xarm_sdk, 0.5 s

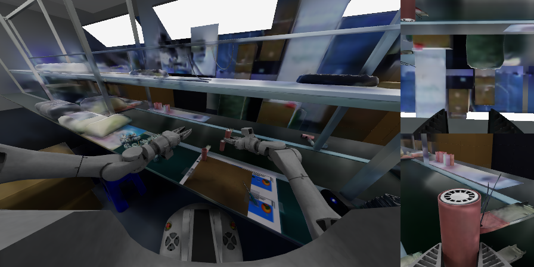R 449 -193 149, 83 45 -33, 47 -88 0, 37. L 378 93 256, 85 -53 -4, 53 85 -1, 44. Base. Camera -237 22 584, 87 -2 -50, -1 -100 1
right.set_servo_cartesian([449.0, -193.3, 148.6, 179.5, -70.8, 28.6])
right.set_gripper_position(260)
left.set_servo_cartesian([378.3, 93.2, 256.0, -172.5, 87.5, 155.7])
left.set_gripper_position(315)
base.move(0.0, 0.0, 0.0)

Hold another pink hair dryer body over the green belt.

right.set_servo_cartesian([459.0, -262.7, 66.4, 181.7, -70.3, 16.5])
right.set_gripper_position(0)
left.set_servo_cartesian([376.8, 96.3, 256.9, -172.9, 87.4, 155.4])
left.set_gripper_position(326)
base.move(-0.1, 0.2, 0.0)
